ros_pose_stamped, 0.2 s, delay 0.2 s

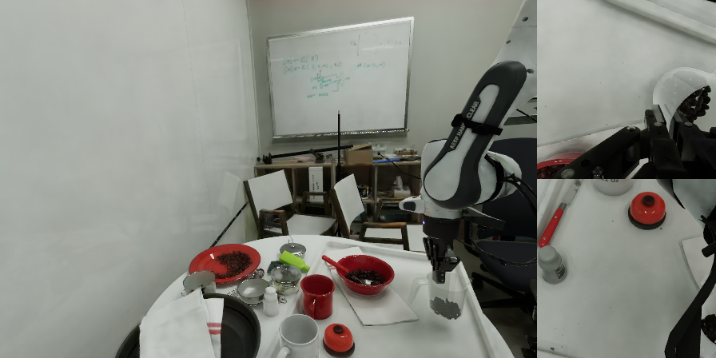R 390 -138 110, -4 6 -100, -46 89 7, 4. Camera 402 562 533, 55 -80 -24, -83 -55 -7
pose: {position: {x: 0.3900, y: -0.1377, z: 0.1104}, orientation: {x: 0.237, y: -0.971, z: -0.032, w: 0.012}}
gripper: {position: 0.0040}

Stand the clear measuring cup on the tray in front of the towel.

pose: {position: {x: 0.3914, y: -0.1446, z: 0.0840}, orientation: {x: 0.241, y: -0.970, z: -0.037, w: 0.009}}
gripper: {position: 0.0002}
